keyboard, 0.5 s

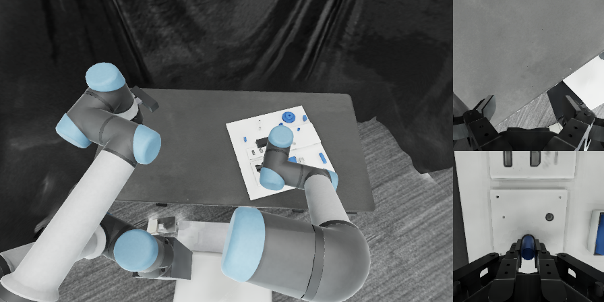R 157 993 413, 0 100 0, 96 0 27, 15. L -290 736 427, -1 100 1, 75 1 -66, 85. Camera 1046, -2 89 46, 100 2 0

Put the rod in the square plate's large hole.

R> f2 x14
